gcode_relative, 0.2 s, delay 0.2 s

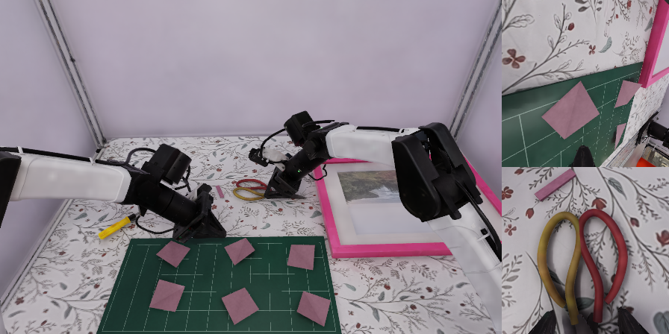R 485 -42 21, 19 59 -79, 94 -33 -2, 48. L 306 77 65, 1 -70 -71, 4 -71 70, 0. Camera -161 -6 635, 77 2 -64, -2 -100 -5

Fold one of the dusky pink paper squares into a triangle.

T1 G91 G1 X-10.4 Y7.3 Z6.7 A1.8 B3.5 C-5.3 S43.3
